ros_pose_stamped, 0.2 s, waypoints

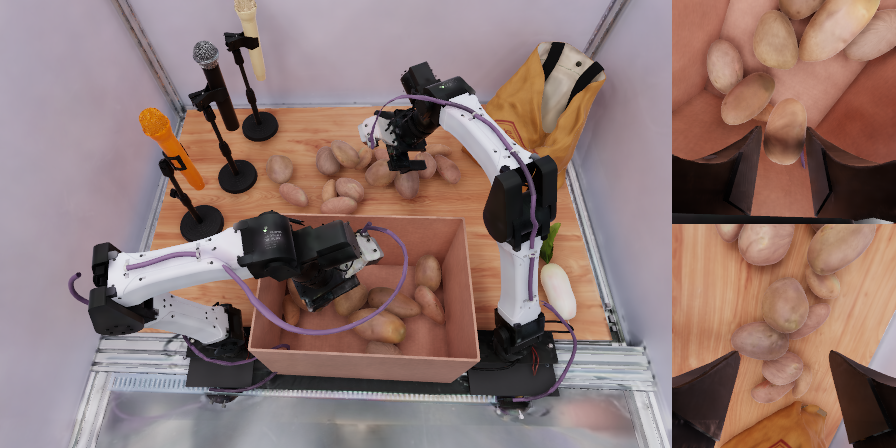R 423 -75 159, 12 50 -86, 94 23 27, 91. L 61 89 199, 16 -30 -94, -89 -45 -1, 42. Camera -200 15 947, 48 6 -88, 3 -100 -5
right_pose: {position: {x: 0.4230, y: -0.0747, z: 0.1585}, orientation: {x: -0.568, y: -0.779, z: -0.246, w: 0.103}}
right_gripper: {position: 0.0908}
left_pose: {position: {x: 0.0605, y: 0.0894, z: 0.1992}, orientation: {x: 0.839, y: -0.516, z: 0.150, w: 0.088}}
left_gripper: {position: 0.0419}

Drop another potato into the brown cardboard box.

right_pose: {position: {x: 0.4255, y: -0.0732, z: 0.1497}, orientation: {x: -0.569, y: -0.778, z: -0.245, w: 0.102}}
right_gripper: {position: 0.0907}
left_pose: {position: {x: 0.0605, y: 0.0892, z: 0.1994}, orientation: {x: 0.839, y: -0.516, z: 0.150, w: 0.088}}
left_gripper: {position: 0.0799}
